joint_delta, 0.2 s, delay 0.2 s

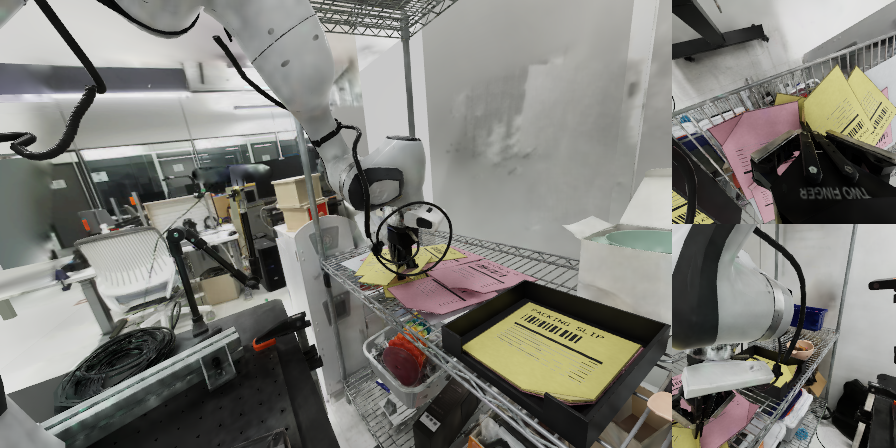R joints 11 45 6 -104 21 155 10, 634 215 43, 7 25 -96, 25 93 26, 2. Camera 308 -266 342, 32 92 -23, 92 -36 -16

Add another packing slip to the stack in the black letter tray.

R526392469506472391572498
